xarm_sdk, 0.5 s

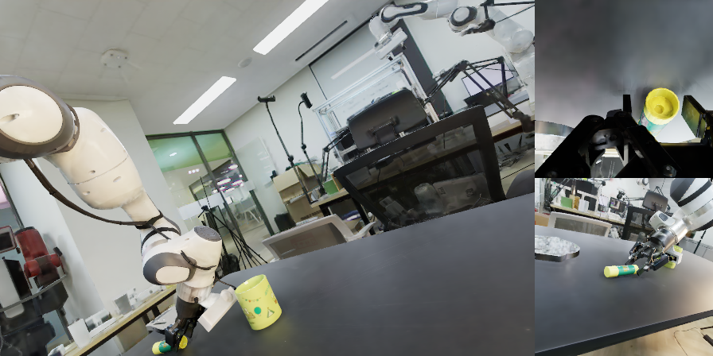R 531 288 -3, -15 69 -70, -98 -21 0, 52. Camera 179 -490 261, 80 60 5, 55 -71 -44
arm.set_servo_cartesian([531.3, 288.1, -3.1, 180.0, 45.2, -77.7])
arm.set_gripper_position(503)

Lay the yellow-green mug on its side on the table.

arm.set_servo_cartesian([553.8, 245.9, 95.7, 179.5, 27.1, -90.1])
arm.set_gripper_position(422)
